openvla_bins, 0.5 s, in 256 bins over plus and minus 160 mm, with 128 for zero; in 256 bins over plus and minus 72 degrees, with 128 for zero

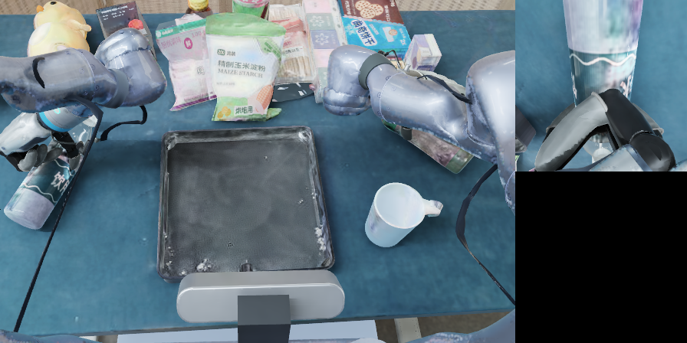R 292 -84 847, -20 50 84, 65 -57 50, 58, tips -30 87 119, -52 139 133, -39 71 72, -53 67 67, -67 70 56. L -338 -18 778, 19 41 89, -94 -18 29, 54, tips 16 88 123, 36 135 146, 40 64 97, 48 68 75, 62 72 65. Camera 715, 4 -52 -85

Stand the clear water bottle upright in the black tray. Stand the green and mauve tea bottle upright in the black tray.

129 114 105 128 128 128 28 128 128 128 128 128 128 128 128 128 128 128 128 128 128 128 129 114 106 128 128 128 25 128 128 128 128 128 128 128 128 128 128 128 128 128 128 128
